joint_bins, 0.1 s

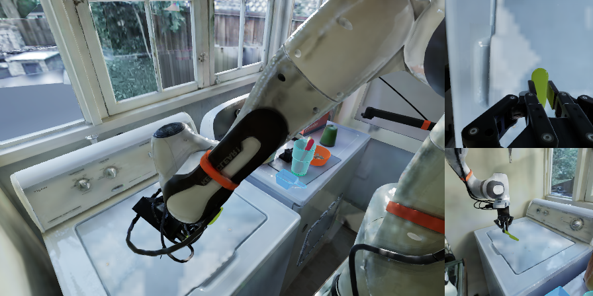R joints 22 -4 9 -147 0 141 108, 372 227 88, -4 -3 -100, 97 22 -4, 21. Camera 1 393 652, 66 -50 -56, -61 -80 0

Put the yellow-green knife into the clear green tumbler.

123 130 121 141 125 101 99 1
